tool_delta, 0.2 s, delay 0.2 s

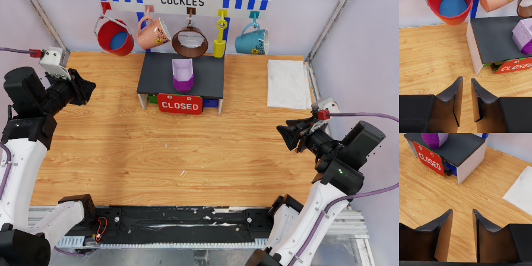R 251 594 332, -52 21 83, 84 -1 54, 29. L -318 578 458, 28 29 92, 96 -11 -26, 14. Camera 855, 1 89 46, 100 -2 0

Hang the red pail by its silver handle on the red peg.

R500500500500500500501 L505502496500502501499
